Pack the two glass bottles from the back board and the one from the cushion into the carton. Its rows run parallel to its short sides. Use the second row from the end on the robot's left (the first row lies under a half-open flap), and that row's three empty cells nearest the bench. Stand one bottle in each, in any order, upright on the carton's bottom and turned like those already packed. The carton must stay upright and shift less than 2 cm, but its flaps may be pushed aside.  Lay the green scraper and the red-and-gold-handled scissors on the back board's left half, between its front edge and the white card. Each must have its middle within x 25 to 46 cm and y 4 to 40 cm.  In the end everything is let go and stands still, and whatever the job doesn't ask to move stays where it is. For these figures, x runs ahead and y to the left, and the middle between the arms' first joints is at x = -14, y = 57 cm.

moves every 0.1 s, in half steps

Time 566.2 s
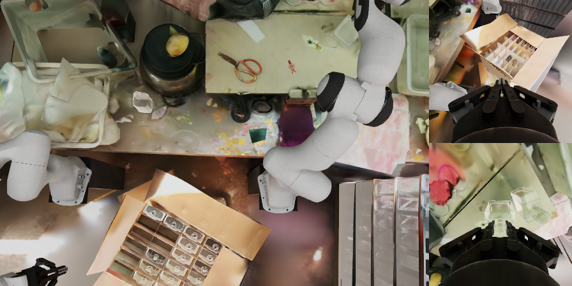C581 R641793422488599489573501432026e601725320 L367793188551585512522500403002e256758269

R497502503501500501474
R499502504
R499502504
R499502504
R499502504
R499502504
R499502504
R499502504
R499502504
R499502504
R500502503
R500486503
R500472503
R500446503
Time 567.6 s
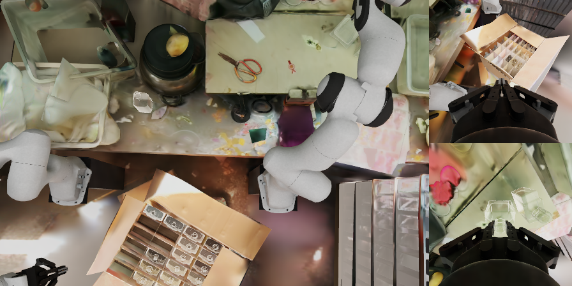C581 R640792423486599490573503432026e601725320 L367793188551585512522500403002e256758269

R503420500
R503396497
R503384497
R503410500
R503440500
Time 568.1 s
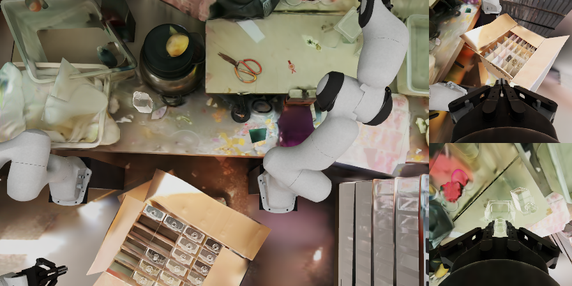C581 R640778423486599490573504432026e601726321 L367793188551585512522500403002e256758269

R504470501
R504486499
R504488496
R504484493
R504482493
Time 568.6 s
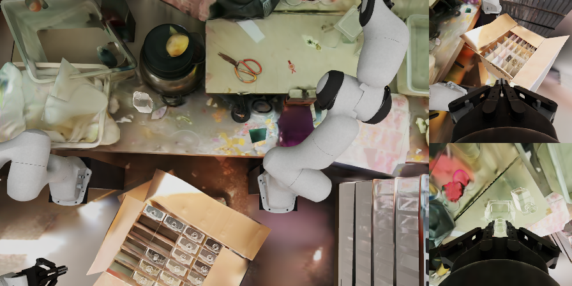C581 R640777423485598490573504432026e601728323 L367793188551585512522500403002e256758269

R504482496
R504490496
R504498496
R503504497
R503506497
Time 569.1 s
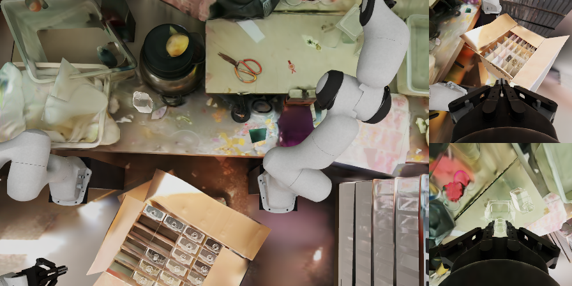C581 R641775423487599489574503432026e601728323 L367793188551585512522500403002e256758269

R501504499
hold
hold
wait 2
R460500478504486499490
R452500472504482499490
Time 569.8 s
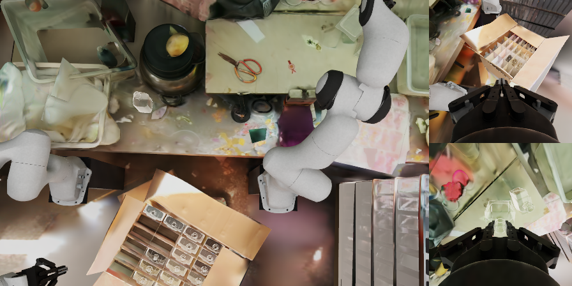C581 R640776422487599489574502433026e600727322 L367793188551585512522500403002e256758269

R406498447506466497490
R371494423508452494490
R344494402511442494490
R330496385511438494490
R328502375511438494490
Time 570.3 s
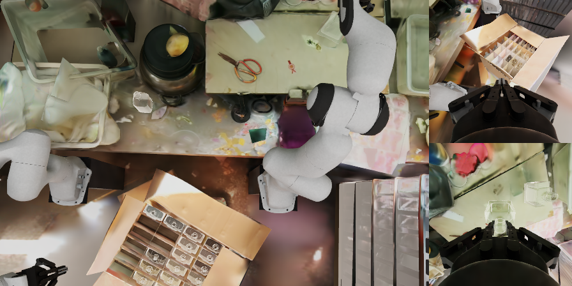C581 R617774414492599489591502458026e588712307 L367793188551585512522500403002e256758269

R332508371513438493490
R338512374514438494490
R342514375514438494490
R344514379516438493490
R347514385517440494490
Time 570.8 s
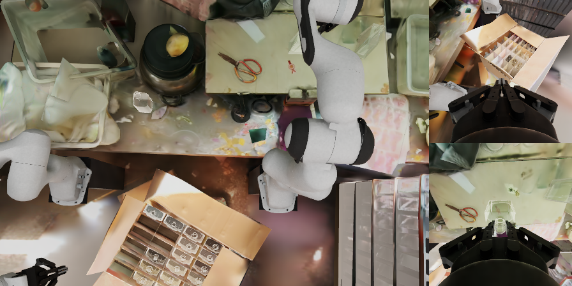C581 R586774396499600491600501495026e570702283 L367793188551585512522500403002e256758269

R348512389517440494490
R351512392517440494490
R352512396517438494490
R354512397518438496490
R354512400518438496490
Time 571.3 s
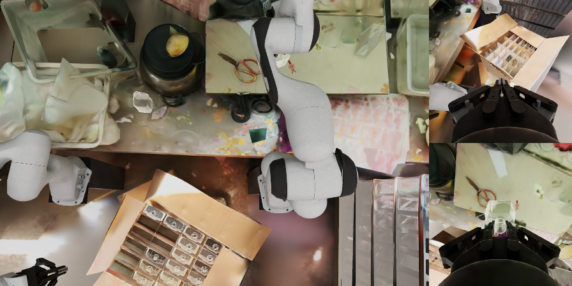C581 R556773378504600497594497533026e559702261 L367793188551585512522500403002e256758269

R357512403517438497490e484528369
R357512406517440497490e498530380
R358512407517438497490
R358512410516438499490
R364514405516436499490
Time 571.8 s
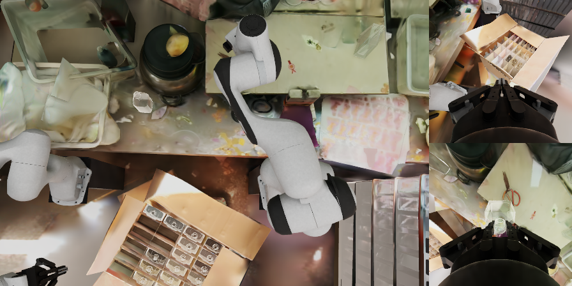C581 R526773359507600504575492566026e560706243 L367793188551585512522500403002e256758269

R368516400516436499490
R375518393516436499490
R381518387516436499490
R389520379516434501490e556536423
R398522373516434504490e565536429
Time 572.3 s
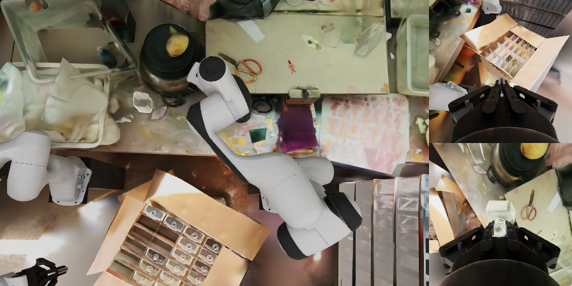C581 R503774340507599511546487588026e565711232 L367793188551585512522500403002e256758269

R407524366514434508490
R414526362513434510490
R426528359513434513490
R433530357513434513490
R443532353513436513490
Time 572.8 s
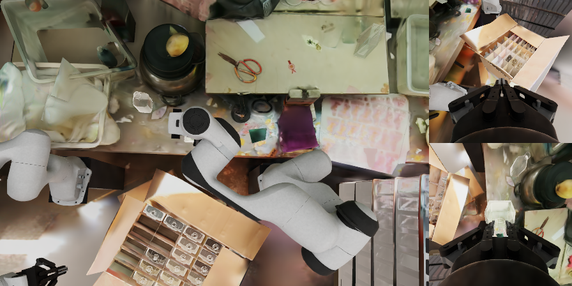C581 R484778308496599516503484599026e581716224 L367793188551585512522500403002e256758269

R451532350511438514490e600540475
R457532347511438514490e600538487
R460532347510438516490
R460534347509438514490
R460534350509440514490
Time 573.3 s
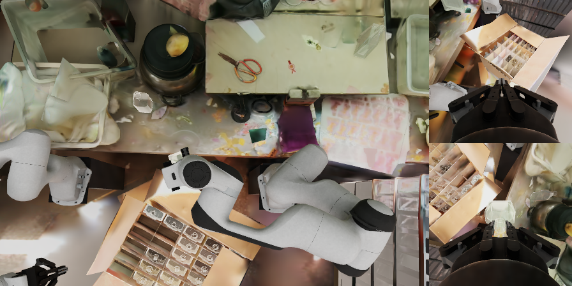C581 R475782275484598516465480592026e597721223 L367793188551585512522500403002e256758269

R458538352509440514490
R457544353509440514490
R457558356506442514490e524490532
R457570359504444513490e507476538
R460590364501450510490
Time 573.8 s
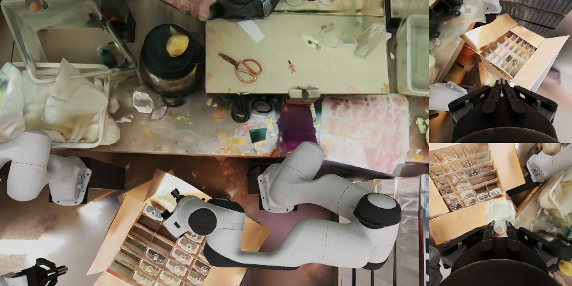C581 R469789244473595513436472572026e604721227 L367793188551585512522500403002e256758269

R460606367499454510490
R461620374497458508490
R463628379496458507490
R466626398496462507490e398444532
R467622414494466506490
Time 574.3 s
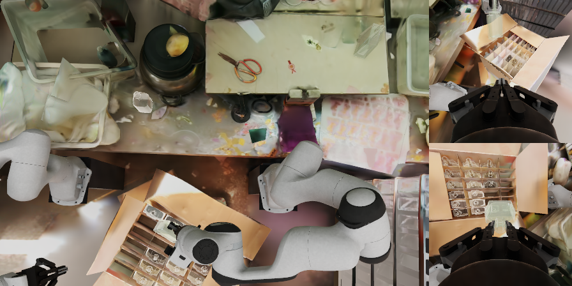C581 R465809218467594506421469553026e596715231 L367793188551585512522500403002e256758269

R469614449493478504490
R469610478494488503490
R473578502496494501490
R477546511
R482520513
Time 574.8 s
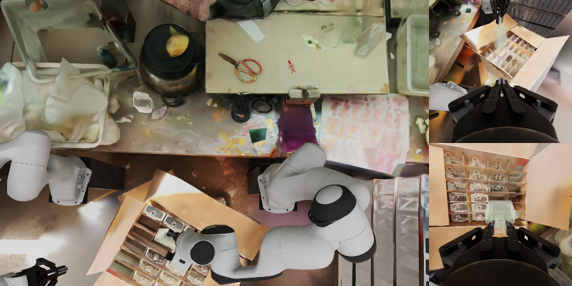C581 R462824212468595501417471548026e582710233 L367793188551585512522500403002e256758269

R484508510
R487506510500498506490
R487504510500498506490
R492506511
R494506511
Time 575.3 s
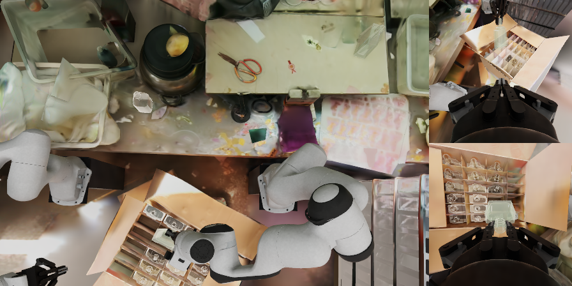C581 R461824212466594500418470548026e580710234 L367793188551585512522500403002e256758269

R499506510
R503504506
R501502501
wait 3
R500506500503500500490
R500512500
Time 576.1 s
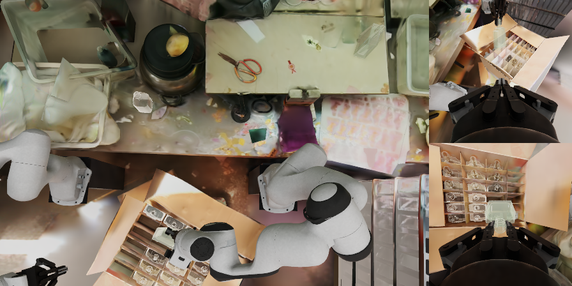C581 R461825213466594501417469547026e579709234 L367793188551585512522500403002e256758269

R500518500
R499522501
R497520503
R497518503
R497516503
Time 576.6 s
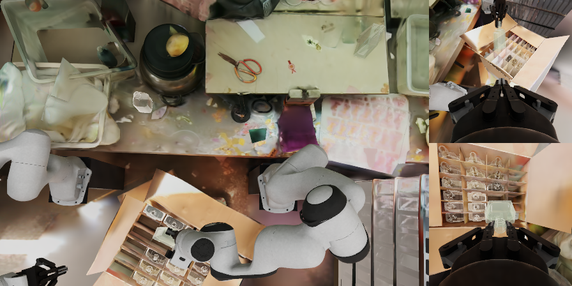C581 R460828213465594502417468546026e577710233 L367793188551585512522500403002e256758269

R499514501
R499514501
R499514501
R499516501
R500516503
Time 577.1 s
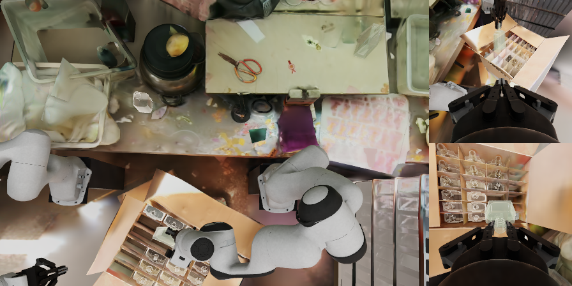C581 R460830213465594502417468545026e574710233 L367793188551585512522500403002e256758269

R501512501
R501508501
R501504501
hold
hold
hold
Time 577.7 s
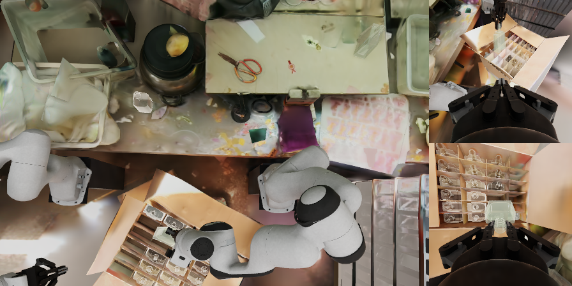C581 R460831213465594502417468546026e573710233 L367793188551585512522500403002e256758269

hold
hold
R506502503
R511502503
R513502504
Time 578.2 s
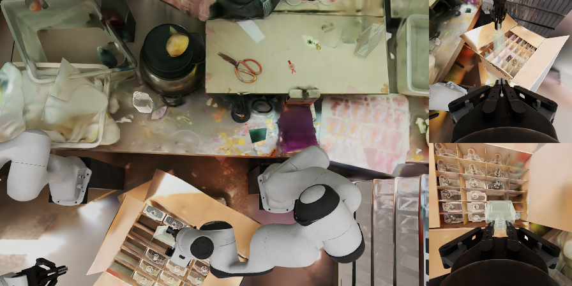C581 R461832214466594502417469547026e573710233 L367793188551585512522500403002e256758269

R513500507504498499490
R513498510506498497490
R510496507506498497490
R509494508
R507496507
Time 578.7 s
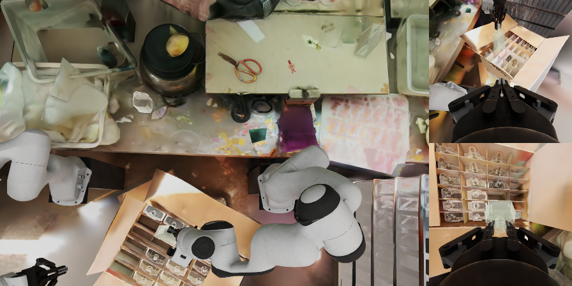C581 R461832214466594502417469546026e573709234 L367793188551585512522500403002e256758269

R509496508
R507496507
R507496507
R507498507
R507498507
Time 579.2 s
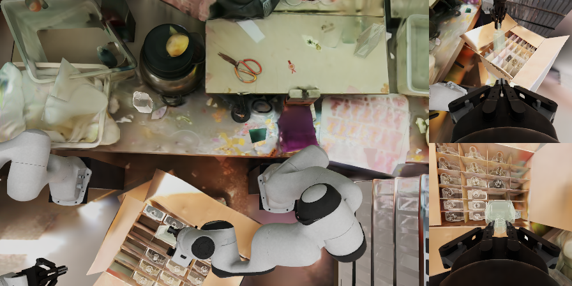C581 R462832214467594502417469546026e574709234 L367793188551585512522500403002e256758269

R504500507
R504500507
R501502507
R500502506
hold
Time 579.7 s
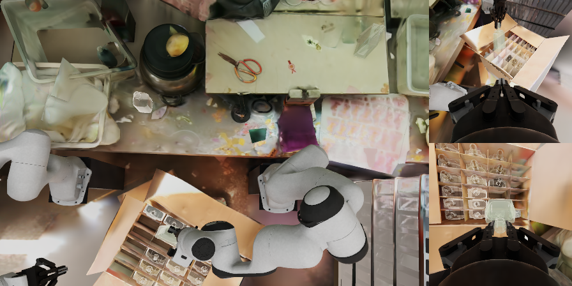C581 R463832215467594504416469545026e576710232 L367793188551585512522500403002e256758269

R497500497506502497490
R494500492510504496490
R490500484513504493490
R487500479516506493490
R484500476516506493490
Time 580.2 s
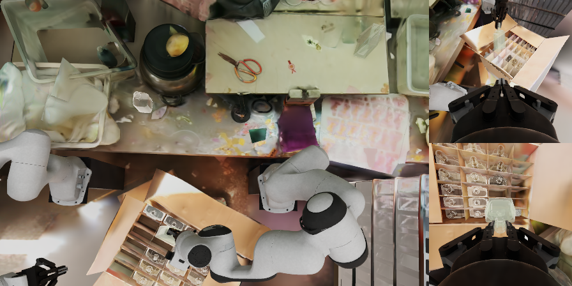C581 R462831214471595510416470545026e577713228 L367793188551585512522500403002e256758269

R484500476517506494490
R483500477518506493490
R483500477518506493490
R482502479516506493490
R482504479514504494490
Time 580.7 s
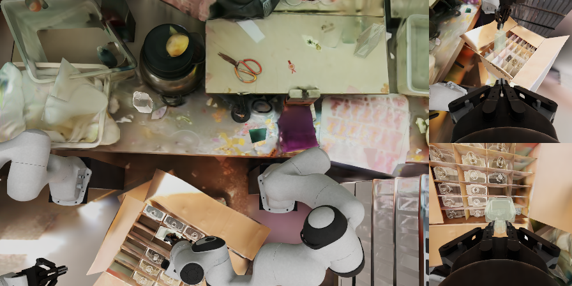C581 R461831210476595520416469545026e578718221 L367793188551585512522500403002e256758269

R482506482511504494490
R482506482511504494490
R482506482510504496490
R482506482510504496490
R484504485507504499490
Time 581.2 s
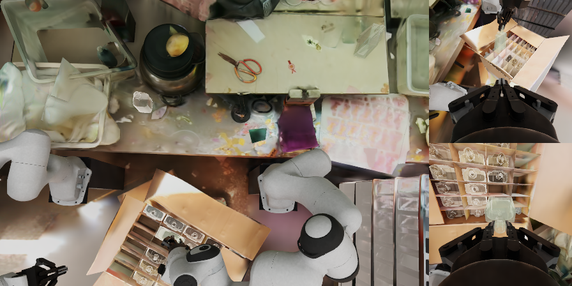C581 R459832208480594527416469544026e576721216 L367793188551585512522500403002e256758269

R487504487
R489502489
R490502490
R489500492
R489500492
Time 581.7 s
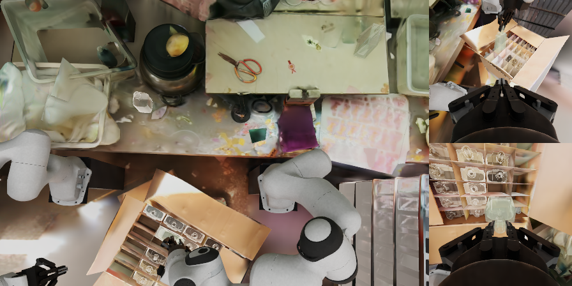C581 R459832208480594529416468545026e576723214 L367793188551585512522500403002e256758269

R489500492
R493498490
R496498490
R500496489
R501498490
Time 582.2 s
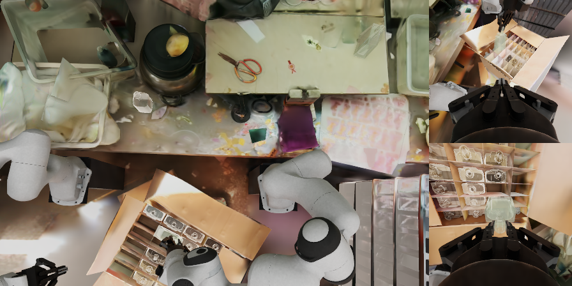C581 R458832208480593530416468545026e574723214 L367793188551585512522500403002e256758269

R501498490
R501498490
R501498490
R501498490
R500498492
R501498493
R501500496
hold
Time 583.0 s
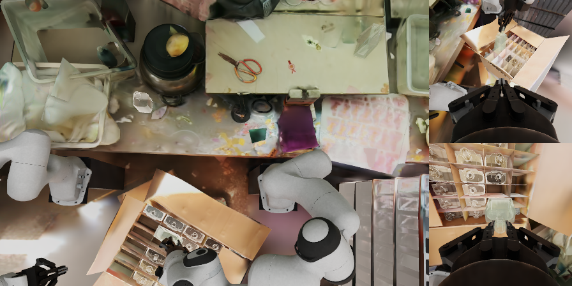C581 R458832207480593529416468545026e574723214 L367793188551585512522500403002e256758269

hold
hold
hold
hold
hold
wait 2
